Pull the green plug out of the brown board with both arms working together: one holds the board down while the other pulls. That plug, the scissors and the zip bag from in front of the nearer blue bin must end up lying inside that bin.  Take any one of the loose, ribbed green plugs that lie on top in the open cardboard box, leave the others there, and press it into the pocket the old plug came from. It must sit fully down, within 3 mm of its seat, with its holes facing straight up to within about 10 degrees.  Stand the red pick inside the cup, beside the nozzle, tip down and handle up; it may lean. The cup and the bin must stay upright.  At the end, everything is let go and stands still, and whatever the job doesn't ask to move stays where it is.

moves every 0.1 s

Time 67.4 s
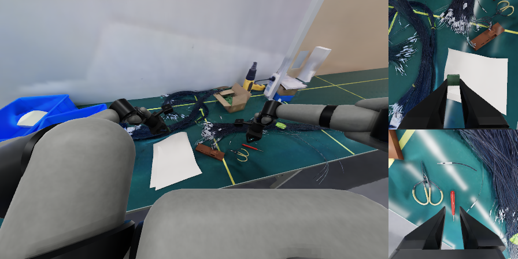C547 R576639360494600504543499590029e600541290 L463618361545584531551505414024e411555267

L481501511500489501490
L476501515500484501490
L479501512500487502490
L481500511499489501490
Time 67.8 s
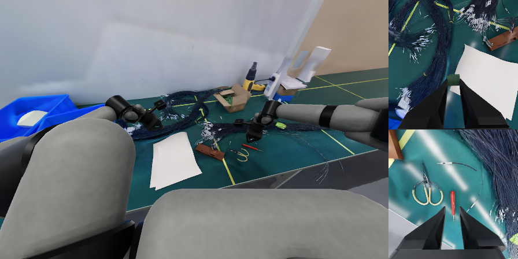C547 R576639360494600504543499590029e600541290 L455617366537584539565507424024e411557268

L477500515499485501490
L479499513500488501490
L481497509501489500490
L473497508501486501490
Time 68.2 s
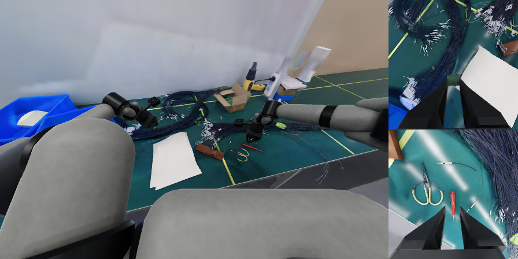C547 R576639360494600504543499590029e600541290 L445615372528584547578508438024e412559268

L476500506500489502490
L478503494498492500490
L473500488499492500490
L463498487499491502490
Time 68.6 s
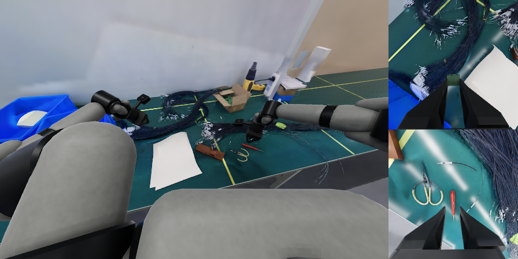C547 R576639360494600504543499590029e600541290 L433613371521584551586509450024e411558266

L466499485498492502490
L468499483498493501490
L466498483499493501490
L477501487499495502490
